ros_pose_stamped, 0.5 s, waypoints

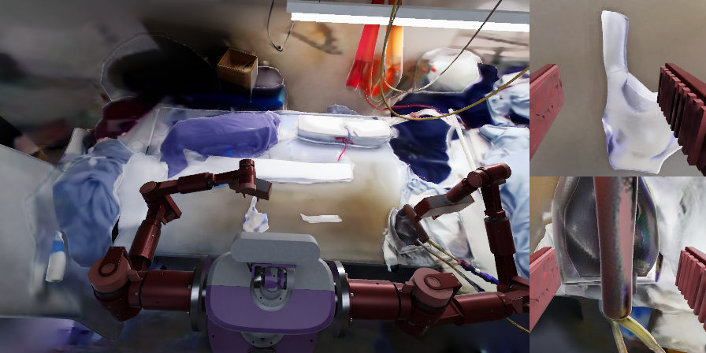R 332 -594 161, -1 0 -100, 22 -98 0, 62. L 421 74 85, 9 -4 -100, -28 -96 1, 49. Camera -99 28 1179, 49 0 -87, 4 -100 3
right_pose: {position: {x: 0.3325, y: -0.5938, z: 0.1605}, orientation: {x: -0.994, y: -0.109, z: 0.006, w: 0.000}}
right_gripper: {position: 0.0619}
left_pose: {position: {x: 0.4212, y: 0.0742, z: 0.0854}, orientation: {x: 0.989, y: -0.141, z: 0.047, w: 0.013}}
left_gripper: {position: 0.0493}

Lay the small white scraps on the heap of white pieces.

right_gripper: {position: 0.0620}
left_pose: {position: {x: 0.4375, y: 0.0664, z: 0.0126}, orientation: {x: 0.989, y: -0.139, z: 0.048, w: 0.012}}
left_gripper: {position: 0.0496}
